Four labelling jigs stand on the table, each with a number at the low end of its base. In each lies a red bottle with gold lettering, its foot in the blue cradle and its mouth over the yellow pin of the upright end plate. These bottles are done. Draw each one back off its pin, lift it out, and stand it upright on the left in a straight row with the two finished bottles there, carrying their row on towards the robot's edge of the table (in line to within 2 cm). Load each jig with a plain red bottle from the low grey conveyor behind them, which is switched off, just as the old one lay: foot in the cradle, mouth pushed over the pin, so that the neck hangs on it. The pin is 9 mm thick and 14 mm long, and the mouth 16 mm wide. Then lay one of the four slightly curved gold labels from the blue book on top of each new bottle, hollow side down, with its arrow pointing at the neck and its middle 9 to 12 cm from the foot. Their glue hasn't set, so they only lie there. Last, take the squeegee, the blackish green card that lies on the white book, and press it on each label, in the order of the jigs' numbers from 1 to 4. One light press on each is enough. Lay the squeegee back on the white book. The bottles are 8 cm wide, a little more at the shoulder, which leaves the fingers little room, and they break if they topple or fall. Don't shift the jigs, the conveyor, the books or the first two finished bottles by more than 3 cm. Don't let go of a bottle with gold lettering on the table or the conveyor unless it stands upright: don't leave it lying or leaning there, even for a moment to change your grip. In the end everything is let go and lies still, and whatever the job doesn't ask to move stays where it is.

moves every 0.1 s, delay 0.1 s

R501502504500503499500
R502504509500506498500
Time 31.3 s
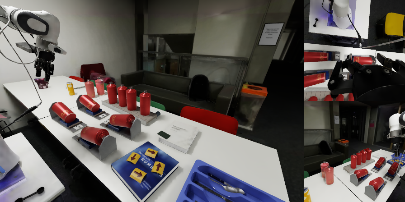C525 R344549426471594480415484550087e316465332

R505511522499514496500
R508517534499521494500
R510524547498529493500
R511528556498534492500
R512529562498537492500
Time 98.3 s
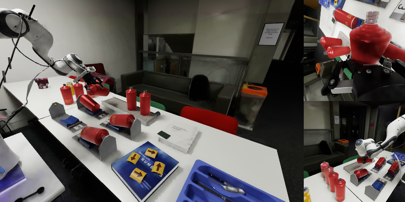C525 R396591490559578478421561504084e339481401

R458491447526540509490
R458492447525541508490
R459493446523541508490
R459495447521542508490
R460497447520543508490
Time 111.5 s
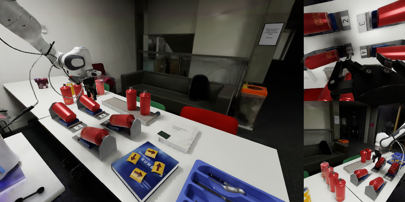C525 R398593457502600500423502564087e341466372

R552501450500444505500
R542501441500444505500
R533501435501443505500
R522499426502442504500
R514497421504441504500
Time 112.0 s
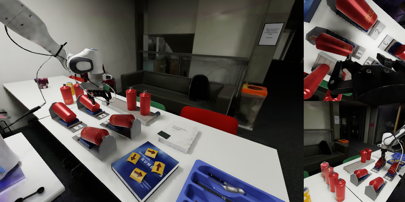C525 R419595434500600498400500499087e345466367

R506497419505442503500
R501498420506444502500
R498505430506451501500
R496511440505457500500
R496520458504467500500
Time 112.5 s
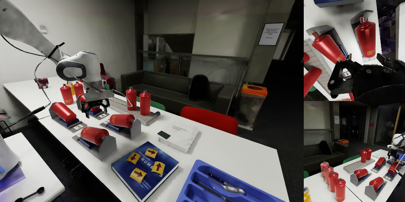C525 R423596403496600500422497437087e342464355

R496527472503474499500
R497525486502483499500
R499523495502490499500
R501515501502495500500
R503509503502497500500
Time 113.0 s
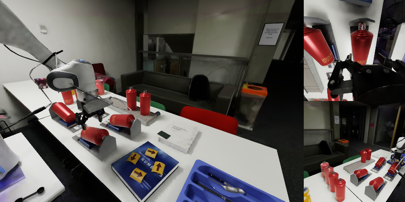C525 R421604392497600501441499420087e342464353

R503504504
R503502505
R503501505
R502501505
R502501504
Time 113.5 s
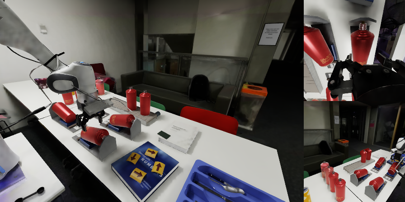C525 R421606392497600502442500419087e343464355

R502501503
R502500502
R502500501
R502499501
R502499500
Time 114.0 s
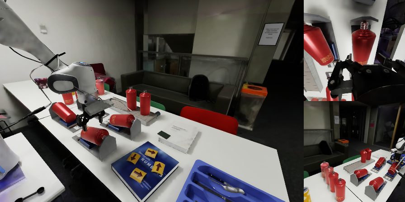C525 R422606393497600503442501418087e344464355

hold
hold
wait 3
R499504500
R498507500
R498517499
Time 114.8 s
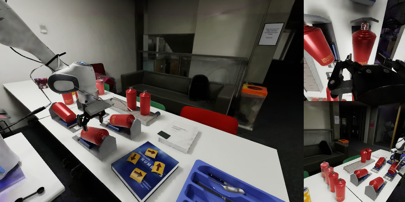C525 R422606393497600503442501418087e344464356

R498525499
R499529499
R498530498
R498527499
R498523499
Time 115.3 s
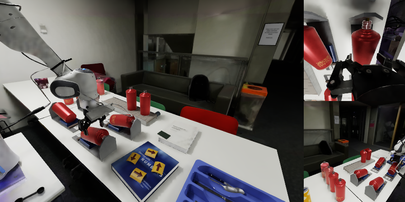C525 R422614393496600503442500418087e349466362

R498519501
R499516502
R499515502
R499515502
R500513501
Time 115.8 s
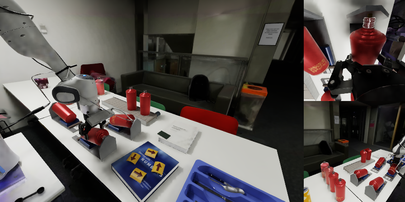C525 R421621393496600503442500418087e353468368

R500511501
R501508501
R501504500
R501502500
hold
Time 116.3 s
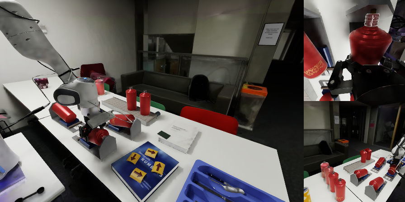C525 R421624393496600502442500418087e355470371

hold
hold
hold
hold
hold
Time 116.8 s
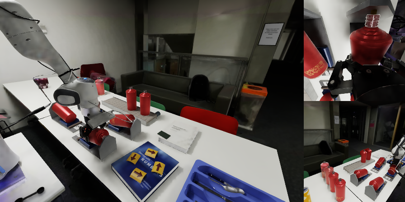C525 R421624393496600503442500418087e355470371

hold
hold
R499500500499500500460
R499500500499500500460
R499500500499500500460
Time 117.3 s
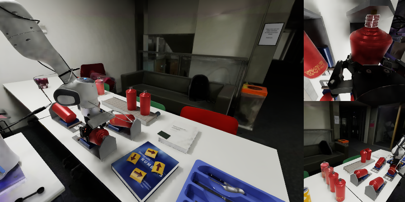C525 R421624393497600503442501418085e355470370

R499501500499500500460
R499501500499500500460
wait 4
R497500501
R495499502
R490499505
R484498509
R480497512
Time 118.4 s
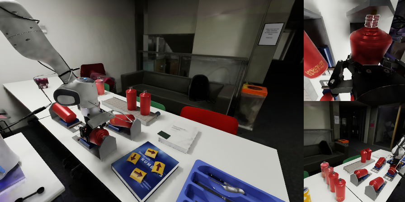C525 R421624393497600503442501418084e355470370

R477496514
R480493512
R485489510
R490477508
R492466508
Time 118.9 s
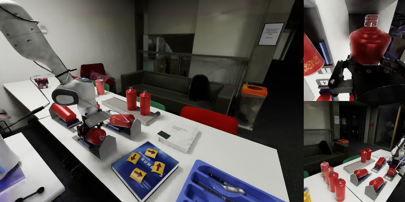C525 R416625396495600501443498418084e354469371

R490444509500498498490
R486425510499497499490
R481414517497494499490
R477411523496492498490
R472420537494490496490
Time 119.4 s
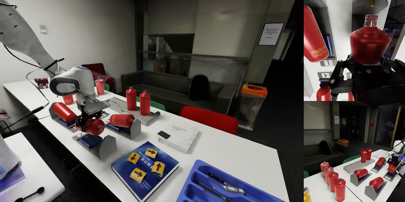C525 R414613400496600497447495415084e346465361

R469431548492490495490
R465446563491489493490
R463458574490489493490
R463467582489490492490
R465472587488490491490
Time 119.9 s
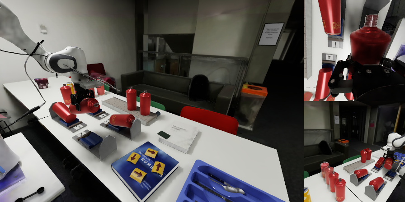C525 R399591423502599489463490408084e334463353

R466476590488490490490
R467479591488490490490
R464481589489490488490
R461481586490489487490
R454482581491489485490
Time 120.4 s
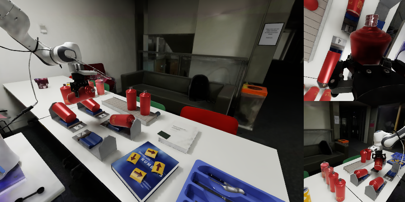C525 R381586456513597479478482404084e335465370

R449482577492488483490
R441482572494487481490
R436483568495487479490
R432483565497487478490
R430484563498486477490
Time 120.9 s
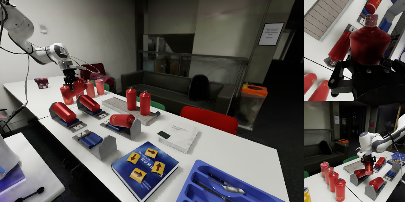C525 R355585483532592477496477403084e332473390

R429485560501485476490
R428486557504483475490
R426488551510480473490
R424489545514478472490
R422490536520475470490
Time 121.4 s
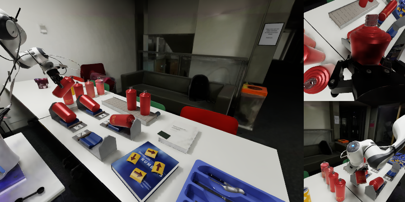C525 R322587502558581491517477404084e320484404

R420490529524472470490
R427494524526471472490
R435499520528471474490
R453508519526475479490
R468515520525477483490
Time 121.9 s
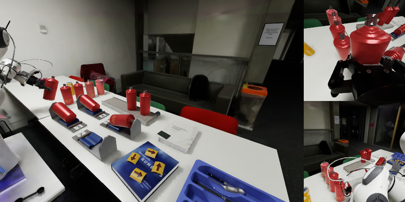C525 R290594510575557534548488413084e303492408

R488522524522482487490
R500527527519486491490
R507523526516490494490
R508518526515492495490
R505504523513493496490
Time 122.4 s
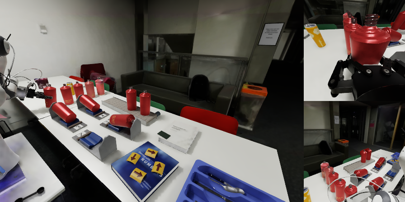C525 R285613513572542556563494423084e295501411

R501493521512494497490
R500500500500500500490
hold
hold
hold
